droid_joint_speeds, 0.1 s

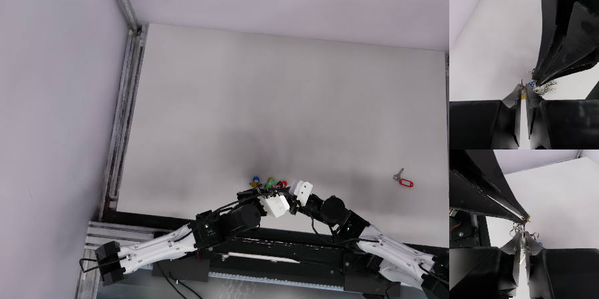R joints 59 73 34 31 -11 -1, 180 55 203, 33 94 -13, 94 -33 -1, 1. L joints -65 49 42 -22 -23 14, 184 86 215, 68 -58 -44, -73 -57 -38, 3. Camera 11 173 1369, 23 3 -97, 11 -99 0

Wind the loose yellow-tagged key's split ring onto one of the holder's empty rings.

[-0.02, -0.01, 0.01, -0.02, 0.00, 0.00, 1.00, -0.03, 0.01, 0.00, 0.01, -0.05, -0.01, 1.00]
